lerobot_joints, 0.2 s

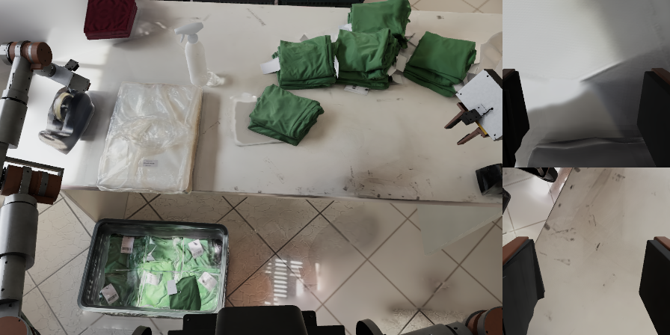R joints -6 30 52 -58 92 131 -92, 486 -521 220, -16 40 -90, 93 37 0, 42. L joints -161 -64 120 -35 -46 76 22, 788 521 63, 41 -15 -90, -46 -89 -6, 46. Camera -1 18 1033, 44 -3 -90, -3 -100 1
{"right_j1.pos": -6.3, "right_j2.pos": 30.1, "right_j3.pos": 52.2, "right_j4.pos": -57.8, "right_j5.pos": 92.0, "right_j6.pos": 131.4, "right_j7.pos": -92.1, "right_grip.pos": 59, "left_j1.pos": -161.5, "left_j2.pos": -63.8, "left_j3.pos": 119.9, "left_j4.pos": -35.1, "left_j5.pos": -45.5, "left_j6.pos": 76.1, "left_j7.pos": 21.5, "left_grip.pos": 65}

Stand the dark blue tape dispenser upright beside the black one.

{"right_j1.pos": -6.3, "right_j2.pos": 30.1, "right_j3.pos": 52.2, "right_j4.pos": -57.8, "right_j5.pos": 92.0, "right_j6.pos": 131.4, "right_j7.pos": -92.1, "right_grip.pos": 59, "left_j1.pos": -161.1, "left_j2.pos": -64.6, "left_j3.pos": 118.6, "left_j4.pos": -33.1, "left_j5.pos": -44.9, "left_j6.pos": 75.3, "left_j7.pos": 22.6, "left_grip.pos": 64}
